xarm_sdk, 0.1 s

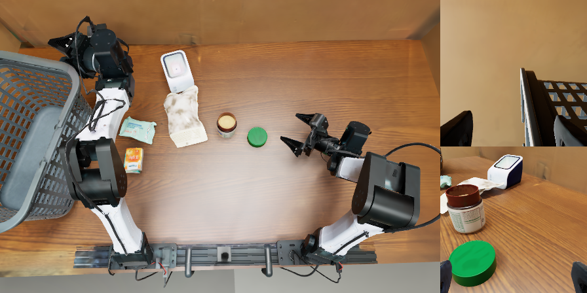R 371 -215 94, 58 79 -18, 80 -60 -2, 91. L 522 428 292, 27 96 0, -2 1 -100, 55. Camera 52 18 902, 31 -1 -95, -2 -100 0
right.set_servo_cartesian([371.2, -215.4, 93.7, -172.8, -79.3, 46.2])
right.set_gripper_position(784)
left.set_servo_cartesian([522.4, 427.8, 292.2, -89.9, 1.2, -15.6])
left.set_gripper_position(473)

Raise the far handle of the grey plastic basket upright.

right.set_servo_cartesian([371.2, -215.4, 93.7, -172.4, -79.3, 45.8])
right.set_gripper_position(787)
left.set_servo_cartesian([508.6, 431.9, 293.2, -89.9, 1.2, -10.6])
left.set_gripper_position(466)
